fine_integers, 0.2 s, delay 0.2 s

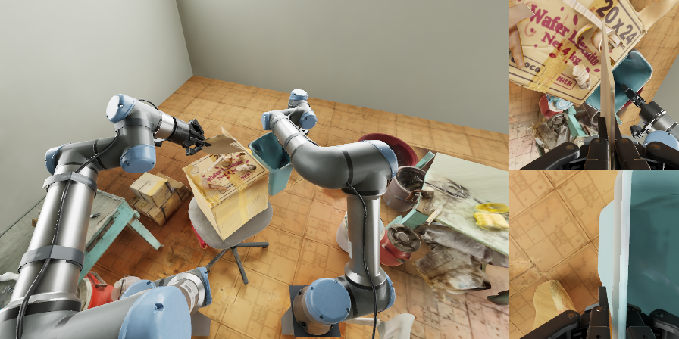R 724 -232 240, -8 11 -99, -58 80 14, 7. L 470 104 525, 39 -52 -76, 87 -6 48, 4. Camera -109 -67 1075, 64 0 -77, -1 -100 -1
72421,-23170,24011,9526,-29403,-2019,662,46990,10449,52544,18905,15402,-364,410

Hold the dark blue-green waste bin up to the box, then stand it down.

72602,-22254,24969,9320,-29455,-2048,0,47002,10455,52555,18911,15407,-378,49
